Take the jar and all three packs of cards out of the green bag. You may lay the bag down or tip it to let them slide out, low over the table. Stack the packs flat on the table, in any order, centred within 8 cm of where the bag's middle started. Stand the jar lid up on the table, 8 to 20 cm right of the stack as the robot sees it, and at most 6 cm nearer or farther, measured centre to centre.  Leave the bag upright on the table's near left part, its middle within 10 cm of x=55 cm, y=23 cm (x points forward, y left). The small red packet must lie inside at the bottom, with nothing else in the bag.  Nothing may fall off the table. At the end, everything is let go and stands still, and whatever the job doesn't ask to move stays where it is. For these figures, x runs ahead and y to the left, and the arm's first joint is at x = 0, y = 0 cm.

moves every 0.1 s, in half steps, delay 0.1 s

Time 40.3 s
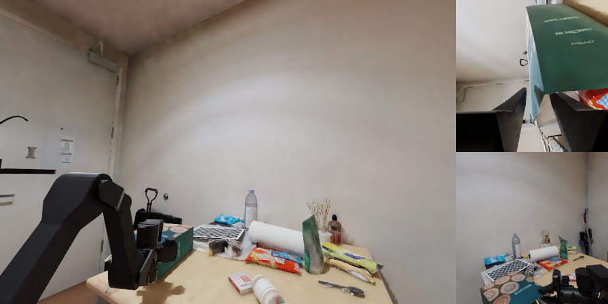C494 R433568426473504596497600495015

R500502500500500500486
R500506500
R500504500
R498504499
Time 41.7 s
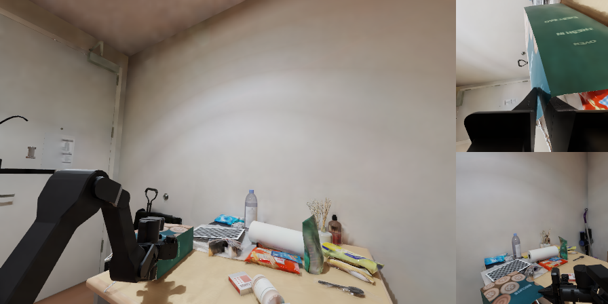C494 R433564426473510596493599487002

R500410500474506522499
R501414498472506522499
R505420496472508522499
R506424494472510525499
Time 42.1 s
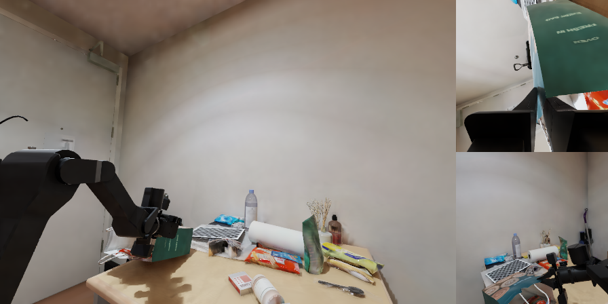C494 R433548426474526593477592468002

R509432494472512525499
R510436492472512525499
R512442489474514526499
R512446489474518526499
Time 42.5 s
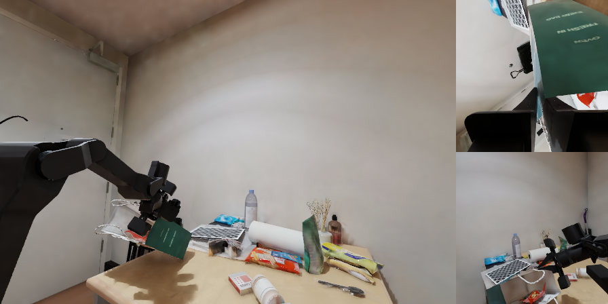C494 R435536424477543588456576452001

R513450487475520524499
R515450488475520524499
R516456486474520526500
R517462485474524526500
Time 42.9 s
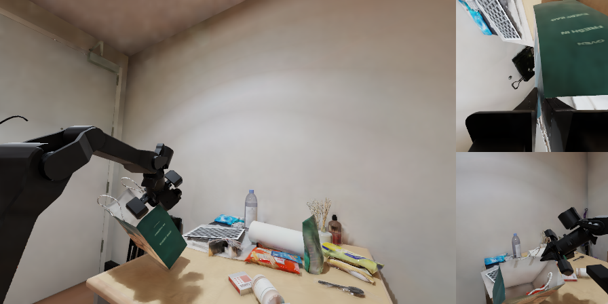C494 R437529423481555581439559446001

R521470482473530528500
R521480482473532528500
R525494480472536529500
R526502478472540532500
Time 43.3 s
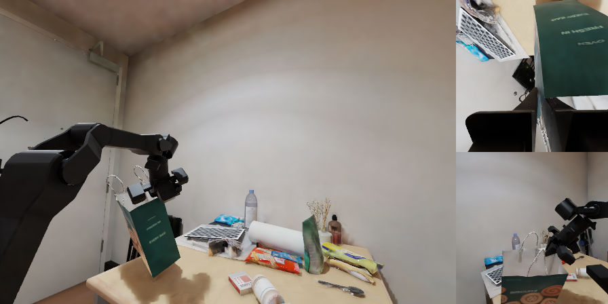C494 R441527419486568572419534452001

R527510477474544531500
R527512477475546529500
R528512478474546526500
R526512478474546526500
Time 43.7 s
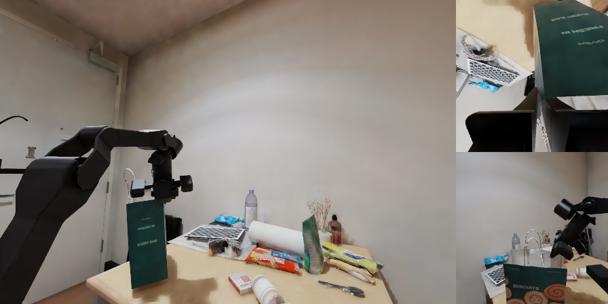C494 R448531414494581558402506480001

R518506483484534518500
R512502489491522511500
R507496497498510503500
R503492499
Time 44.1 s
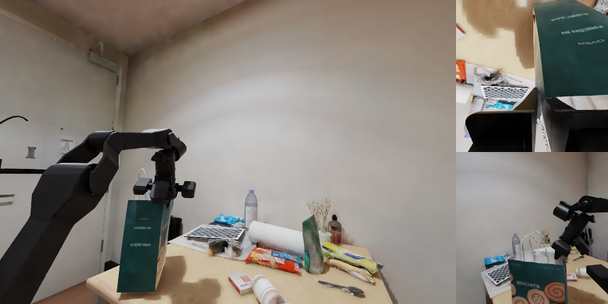C494 R450533412496586552400499494001

R502490501
R502492501
R502490501
R502492501
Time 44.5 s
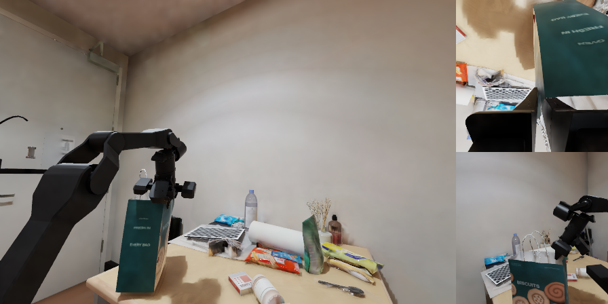C494 R450533412496585552400499494001

R502492501
R502496501
hold
hold
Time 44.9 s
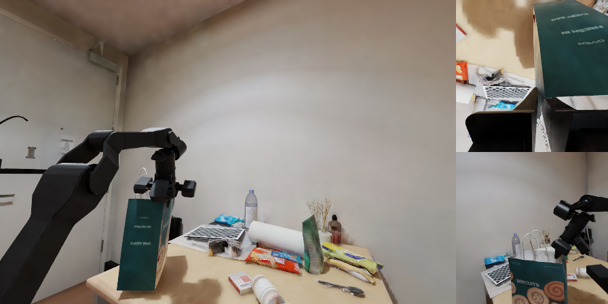C494 R450532412496585553400499494001

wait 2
R502502504502502497500
R506506506503504492500
R506516506502506489500
R507520507503508488500
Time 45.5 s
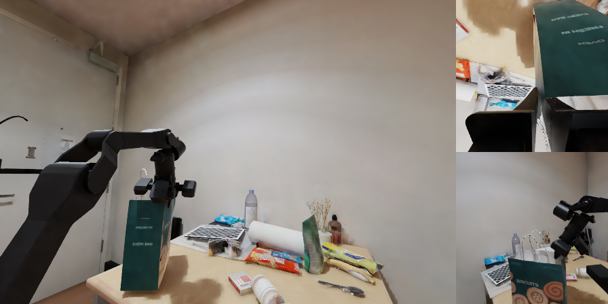C494 R451533413501584554400504496001

R504520505502506494500
R502514501
R500508500500500500530
R500504500498500499530
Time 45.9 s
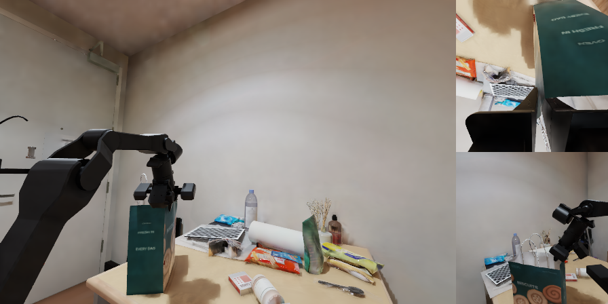C494 R452536414505583555400507499008

R500504500497500501523
hold
hold
hold
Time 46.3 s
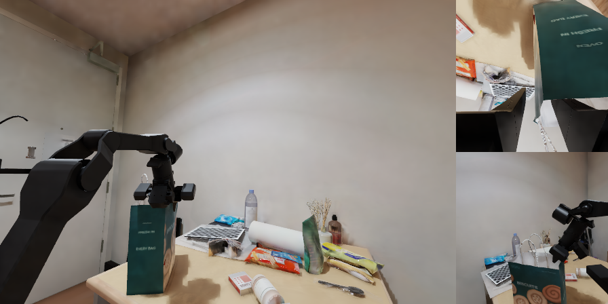C494 R451536414505584555400507499031

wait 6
R500490493
R499480487503500499500
R500458474
R499440464506500499500
R508444465504492493500
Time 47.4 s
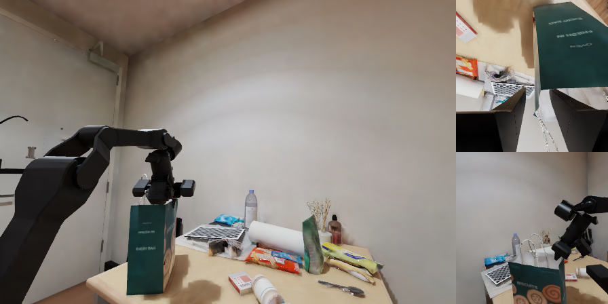C494 R452529409506583556400507499031

R512456470504484486500
R535490482499464468505
R551514490495446456505
R561530494493438451508
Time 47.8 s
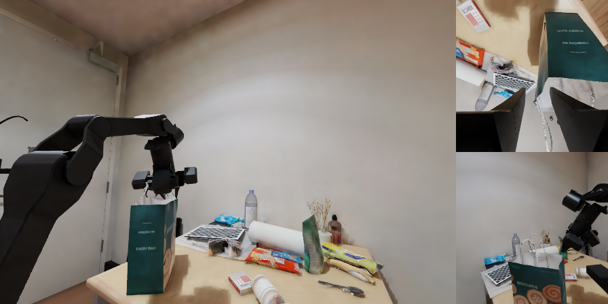C494 R459526405507582557409529471036

R562530496493436451505
R560530498493436451508
R560526495492436450505
R562530496491436451508
